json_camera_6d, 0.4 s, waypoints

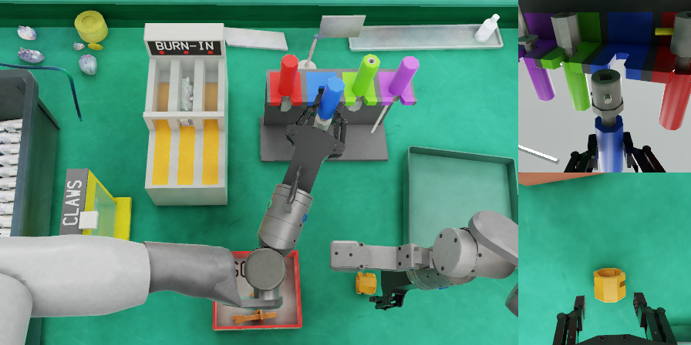R 203 190 773, -23 35 91, 9 -92 38, 52. L 103 -100 668, 37 -91 18, -93 -35 11, 26. Camera 838, 2 -38 -93
{"right": {"position": [0.203, 0.190, 0.773], "rotation": [-0.969, -0.167, -0.183, 0.088, -0.923, 0.376], "gripper": 0.052}, "left": {"position": [0.103, -0.100, 0.668], "rotation": [0.033, 0.204, 0.978, -0.929, -0.355, 0.106], "gripper": 0.026}}

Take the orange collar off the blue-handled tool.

{"right": {"position": [0.202, 0.191, 0.773], "rotation": [-0.969, -0.168, -0.182, 0.089, -0.922, 0.376], "gripper": 0.052}, "left": {"position": [0.108, -0.099, 0.689], "rotation": [0.037, 0.191, 0.981, -0.948, -0.305, 0.095], "gripper": 0.000}}
